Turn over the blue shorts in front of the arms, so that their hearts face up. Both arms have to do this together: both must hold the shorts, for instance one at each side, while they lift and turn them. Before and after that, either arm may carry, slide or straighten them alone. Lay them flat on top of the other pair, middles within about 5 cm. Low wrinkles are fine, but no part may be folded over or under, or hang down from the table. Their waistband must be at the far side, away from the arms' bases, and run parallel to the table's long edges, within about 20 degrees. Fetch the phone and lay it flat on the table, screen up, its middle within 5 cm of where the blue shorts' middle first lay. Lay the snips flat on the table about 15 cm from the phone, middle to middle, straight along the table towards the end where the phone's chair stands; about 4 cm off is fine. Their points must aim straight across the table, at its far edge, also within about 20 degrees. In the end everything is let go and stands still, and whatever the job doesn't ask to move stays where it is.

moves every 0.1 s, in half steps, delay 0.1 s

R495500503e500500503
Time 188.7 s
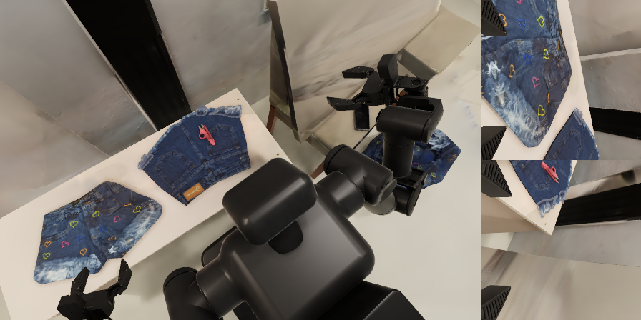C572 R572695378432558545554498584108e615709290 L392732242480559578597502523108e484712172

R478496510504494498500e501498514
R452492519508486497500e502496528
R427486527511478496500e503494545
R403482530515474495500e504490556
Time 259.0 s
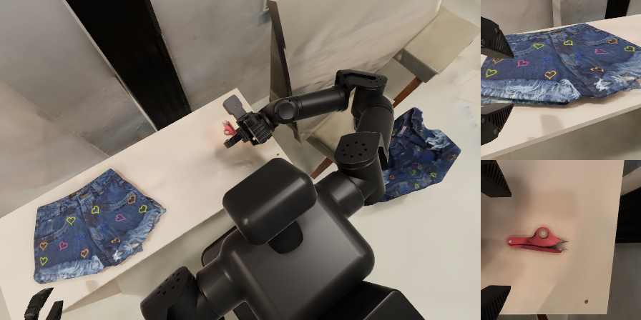C572 R497747357476593529576500565108e594678355 L355733215488569572515572433060e417642172

hold
R501500498497502500500e501500498
R508502497496508502500e508502497
R517506496492518503500e518502492
R528512489486524504500e526502488
R537514487483530501500e533502483
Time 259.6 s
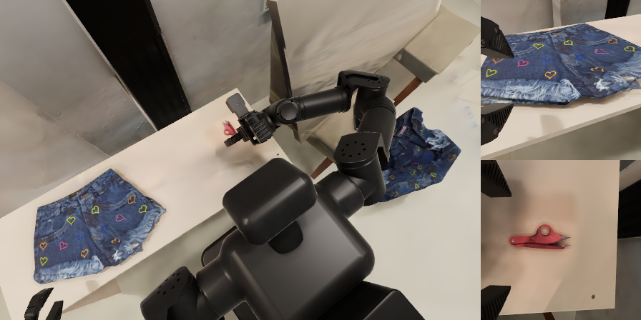C572 R499747357476593527582504558108e596678354 L355733215488569572515572433060e417642172

R547516485480538501500e538500480
R557518486480544501500e545496478
R567520487480546499500e548492475
R577520485479548497500e549488474
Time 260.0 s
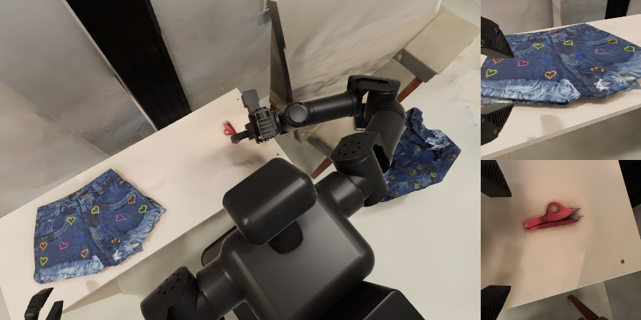C572 R510750354482596519596513526108e605677350 L355733215488569572515572433060e417642172

R584520485480552496500e549482474
R591520483482552493500e545476478
R595516479484552488500e541472480
R599514477485550487500e536468483
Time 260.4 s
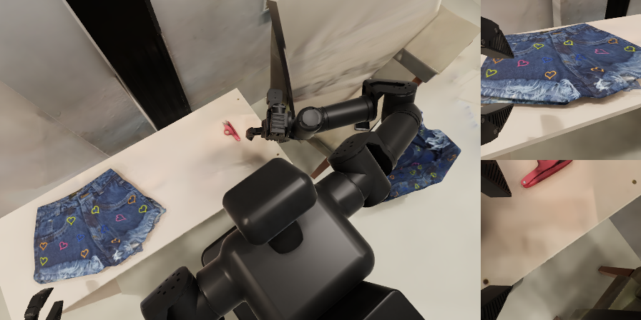C572 R525753352490599513599511491108e613673346 L355733215488569572515572433060e417642172

R598510476486548485500e532464485
R597508473489546482500e526464488
R593504472492542482500e521464491
R586500471493536483500e517464493
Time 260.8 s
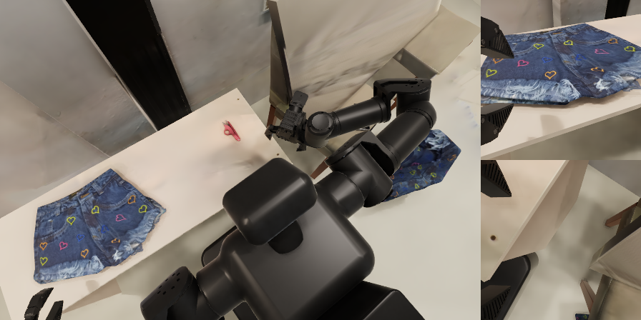C572 R547754348506600505588497453108e619666343 L355733215488569572515572433060e417642172

R578498475495532485500e514468496
R568496477495526485500e510472498
R555496479495520488500e506478500
R538496483498516490500e503484500
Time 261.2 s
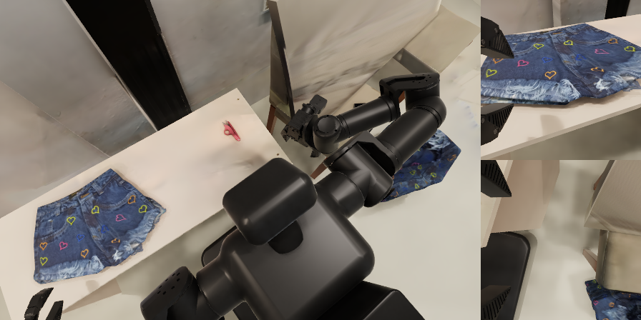C572 R560753344515599500577488438108e621660342 L355733215488569572515572433060e417642172

R522496490500508494500e501496498
R507500492e501496498
hold
hold
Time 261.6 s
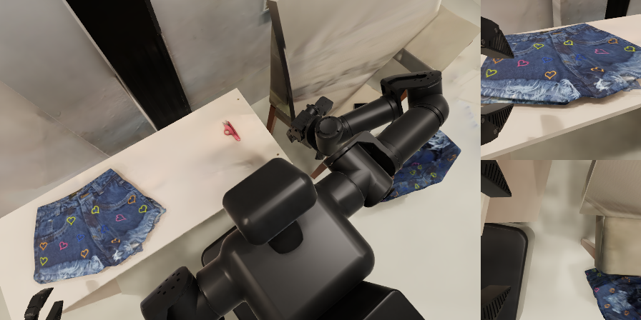C572 R564753342518598498574485434108e622658343 L355733215488569572515572433060e417642172

hold
hold
R502506504e500502500
R507520517503504500500e500504500
R518542534507506498500e500510497
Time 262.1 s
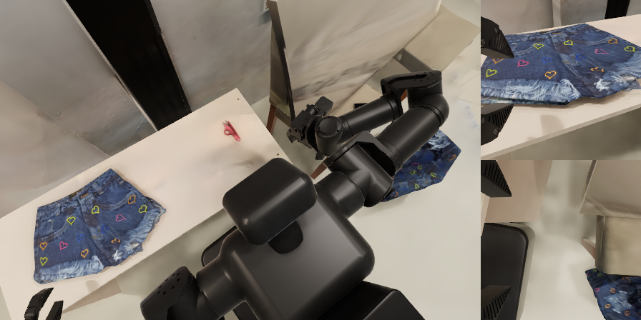C572 R564754344518598499573486433108e622659342 L355733215488569572515572433060e417642172

R531564543508508497500e501516496
R545582555511508496500e501518496
R563596562512508495500e501522496
R584606565513508491500e500526494
